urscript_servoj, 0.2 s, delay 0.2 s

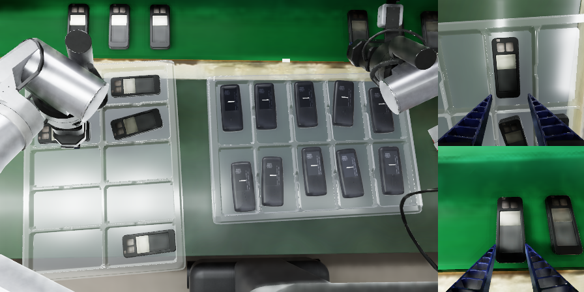R joints -33 -17 20 -71 -7 51 -61, 544 -190 24, 66 1 -75, 1 -100 0, 46. L joints -45 74 -64 -86 69 65 -32, 341 447 53, 0 25 -97, 100 2 1, 57. Camera 144 196 862, 18 -6 -98, -1 -100 6
servoj([-0.5839, -0.3040, 0.3528, -1.2389, -0.1141, 0.8913, -1.0571]) # right
rq_move(140) # right
servoj([-0.7876, 1.2971, -1.1219, -1.5009, 1.1989, 1.1286, -0.5638]) # left
rq_move(115) # left

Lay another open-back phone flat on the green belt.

servoj([-0.6139, -0.2898, 0.3548, -1.1470, -0.1120, 0.8288, -1.0582]) # right
rq_move(166) # right
servoj([-0.7862, 1.2853, -1.1259, -1.4903, 1.1878, 1.1298, -0.5911]) # left
rq_move(116) # left
